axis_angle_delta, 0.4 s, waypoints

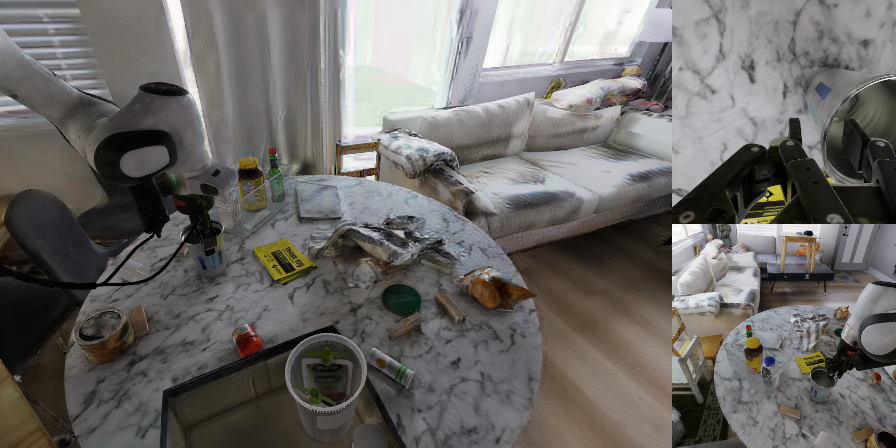R 525 48 114, 4 12 -99, 35 93 13, 36. Camera 232 -521 576, 66 48 -58, 59 -81 0

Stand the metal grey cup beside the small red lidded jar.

position: 0.6 0.0 -0.1; rotation: 0.02 -0.33 0.94 0.5; gripper: 0.0
